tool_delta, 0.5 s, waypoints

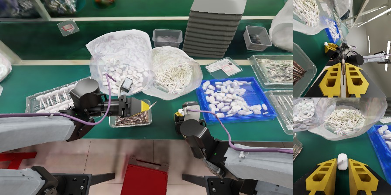R 142 512 202, -10 50 86, 99 -1 13, 21. L -11 399 183, 99 15 8, 17 -95 -27, 5. Camera 546, -1 88 48, 100 2 0

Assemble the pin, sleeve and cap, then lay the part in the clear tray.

R530495482495509457494 L500500500500500500495
